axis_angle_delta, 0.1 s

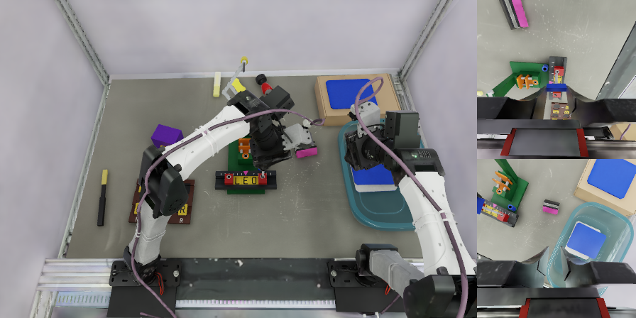R 272 -265 200, 64 31 -71, 43 -90 0, 30. L 282 -33 157, 1 -32 -95, -100 -8 2, 43. Camera -167 8 959, 49 4 -87, 1 -100 -4

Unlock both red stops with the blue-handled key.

right rotation: 0.09 0.98 -0.18 0.1; gripper: 3.1
left position: 0.0 0.1 -0.9; rotation: 0.85 0.53 0.00 1.5; gripper: 3.3
